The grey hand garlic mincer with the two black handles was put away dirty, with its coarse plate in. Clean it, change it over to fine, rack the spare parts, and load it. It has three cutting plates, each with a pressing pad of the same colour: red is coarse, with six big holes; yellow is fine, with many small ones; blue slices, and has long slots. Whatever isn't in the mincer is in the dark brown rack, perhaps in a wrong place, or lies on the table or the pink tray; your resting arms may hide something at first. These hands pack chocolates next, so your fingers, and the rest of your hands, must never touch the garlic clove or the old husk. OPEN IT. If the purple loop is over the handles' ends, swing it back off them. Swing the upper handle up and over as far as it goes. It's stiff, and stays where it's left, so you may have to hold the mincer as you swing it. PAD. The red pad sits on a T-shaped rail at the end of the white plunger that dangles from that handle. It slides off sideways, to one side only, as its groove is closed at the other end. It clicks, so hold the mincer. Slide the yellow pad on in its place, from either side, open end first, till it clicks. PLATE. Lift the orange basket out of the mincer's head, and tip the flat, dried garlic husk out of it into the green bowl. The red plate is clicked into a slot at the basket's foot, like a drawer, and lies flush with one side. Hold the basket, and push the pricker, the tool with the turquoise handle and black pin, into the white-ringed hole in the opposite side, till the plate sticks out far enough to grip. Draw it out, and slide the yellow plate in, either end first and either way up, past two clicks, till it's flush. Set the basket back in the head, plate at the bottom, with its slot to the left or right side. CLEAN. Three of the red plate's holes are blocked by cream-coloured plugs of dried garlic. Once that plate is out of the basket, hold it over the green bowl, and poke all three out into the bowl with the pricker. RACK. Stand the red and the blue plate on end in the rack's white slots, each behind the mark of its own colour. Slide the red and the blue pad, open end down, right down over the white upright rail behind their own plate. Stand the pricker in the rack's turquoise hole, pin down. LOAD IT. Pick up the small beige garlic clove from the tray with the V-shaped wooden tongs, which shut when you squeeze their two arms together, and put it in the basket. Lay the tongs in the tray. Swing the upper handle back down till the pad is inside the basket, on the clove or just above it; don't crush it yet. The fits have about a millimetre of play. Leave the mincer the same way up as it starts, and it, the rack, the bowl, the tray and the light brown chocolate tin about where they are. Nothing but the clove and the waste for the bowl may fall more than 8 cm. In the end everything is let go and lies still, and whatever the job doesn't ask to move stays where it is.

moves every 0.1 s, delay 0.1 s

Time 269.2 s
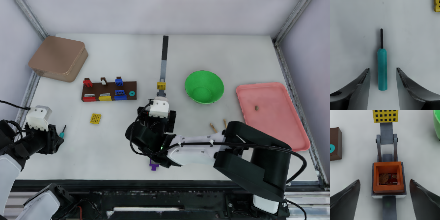C564 R495664329510524597599502489069 L402673304512571569599500483038

R504511501498498498500
R505511501498498498500
R505511501498499498500
R505510501
R504509500
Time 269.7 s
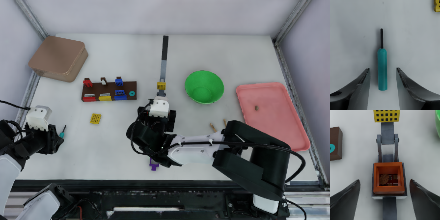C564 R495665330509525596599502490069 L402673304512571569599500483038

R502505499
hold
hold
hold
hold
R500499500500500500463
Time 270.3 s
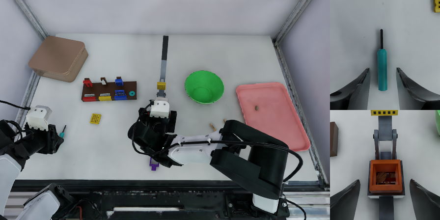C564 R496667330509526596600500490069 L402673305512571569599500483038

R500499500500500500463
R500499500500500500475
R500499500500500500487
R500499500501500500487
R500499500501500500487
hold
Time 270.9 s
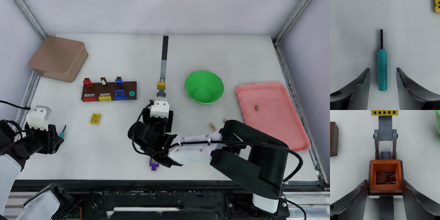C564 R496667330509526596600500490046 L402673305512571569599500483038

hold
hold
hold
R500492500
R500486501
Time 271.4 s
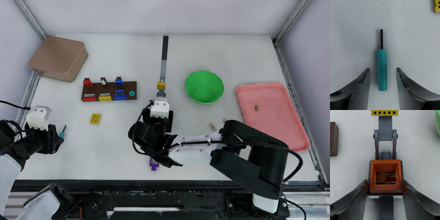C564 R496667330509525596600500491046 L402673305512571569599500483038

R501479501
R501473500
R500466500
R500461501
R500460501
R499459502
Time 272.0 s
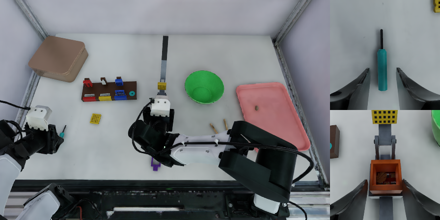C564 R497663329509526596600499491046 L402673305512571569599500483038

R500461502500501502490
R501462502
R504465502499501503490
R506469502498501505490
R507472502497502506490
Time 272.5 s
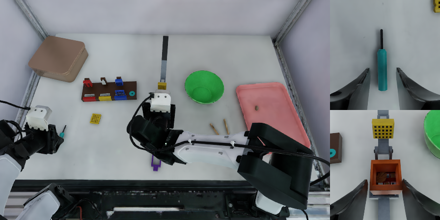C564 R498656329509527596600497491046 L402673305512571569599500483038

R507473502497502508490
R506474501496501509490
R507474501496501509490
R509472501495501510490
R510472501495502510490
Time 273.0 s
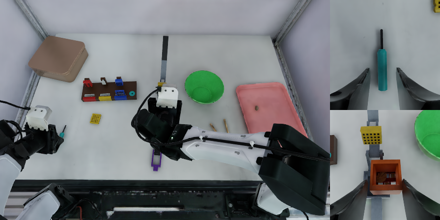C564 R502652329510533594599499489046 L402673305512571569599500483038

R512471501494502511490
R513470500493502512490
R516470500492502513490
R518469500491503513490
R520469501489503515490
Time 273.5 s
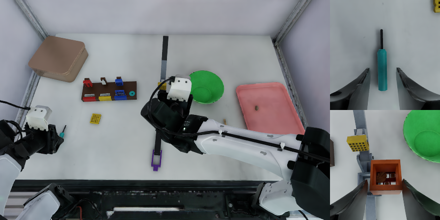C564 R509647330510541590599506486046 L402673305512571569599500483038

R521470502488504516490
R517475501489503514490
R512479499491502512490
R504484496494501509490
R500485496496500508490
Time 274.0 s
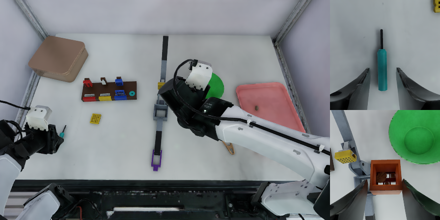C564 R517642332510553584597515479046 L402673305512571569599500483038

R500482498497501508490
R501478501498502509490
R512473507493505515490
R521470511489508520490
R525470512486509523490
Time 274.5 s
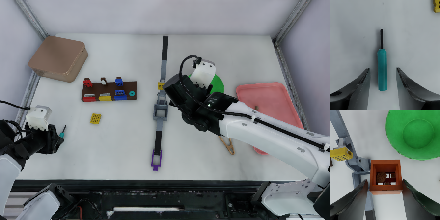C564 R520642333508561579595518476046 L402673305512571569599500483038

R523472509486509523490
R509479500489504518490
R500484495492501513490
R495486493496500509490
R493485494498500508490
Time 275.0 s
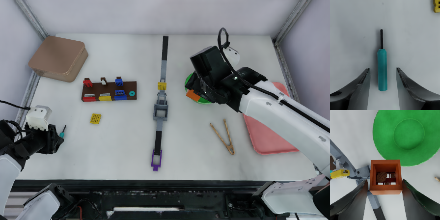C564 R529638338505572569588529463046 L402673305512571569599500483038

R501483502496503512490
R508481509493506516490
R516482521487512524490
R521488529482516529490
R517499531478516532490
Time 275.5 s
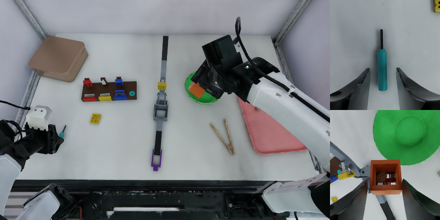C564 R535635344499579562578539451046 L402673305512571569599500483038

R511506528477515534490
R499502513483509527490
R490494502489505519490
R486487494495501512490
R484482494498499509490
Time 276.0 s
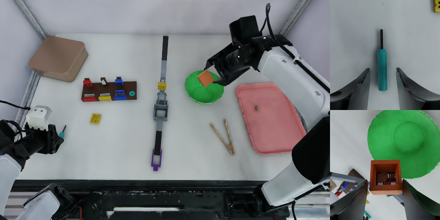C564 R542641352489588547559544432046 L402673305512571569599500483038

R488485496499500507490
R490486497499500505490
R492487498500500504490
R494492498
R498497498
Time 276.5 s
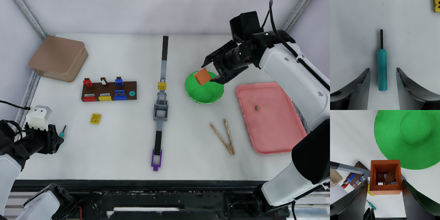C564 R539637352483587546556547432046 L402673305512571569599500483038

hold
hold
hold
R501499501
R501499501
R501499501
R501498501
R501499501
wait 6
R503499502495499511490
R505500503490499522490
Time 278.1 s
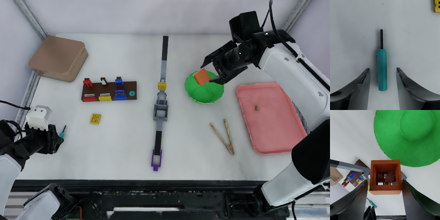C564 R538637351482588544556546431046 L402673305512571569599500483038

R506501504484499532490
R507505505479498537490
R499512500476496540490
R493513494474494543490
R491509490474493545490
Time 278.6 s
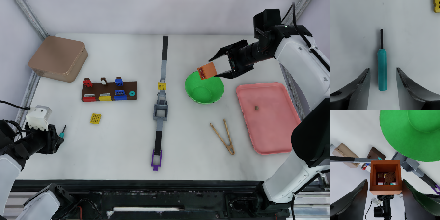C564 R544637356454582533537552423046 L402673305512571569599500483038

R492504491474494546490
R493501492475494547490
R494500491475495547490
R494499491475496548490
R495497492475497548490
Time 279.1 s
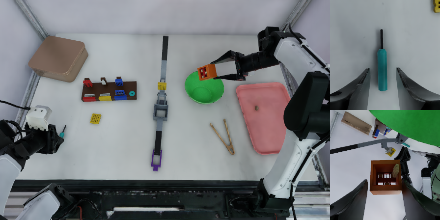C564 R545643356420559512518542411046 L402673305512571569599500483038

R496492493481498537490
R497488494486500526490
R498483494491502517490
R499482497493502513490
R500486498494502511490
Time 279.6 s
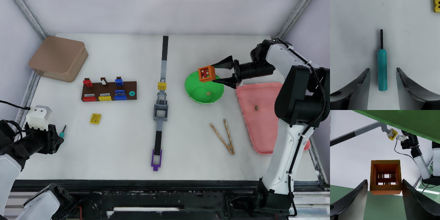C564 R543645355406535502511533406046 L402673305512571569599500483038

R500488498493502510490
R501492499493503508490
R501497499493502506490
R500500500494502504490
R499503499495501502490
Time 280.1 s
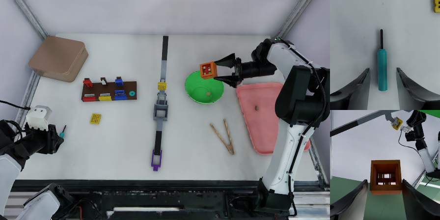C564 R544640354404528503507532405046 L402673305512571569599500483038

R499503499497500501490
R499503499
R499503499
R500503499
R500501500
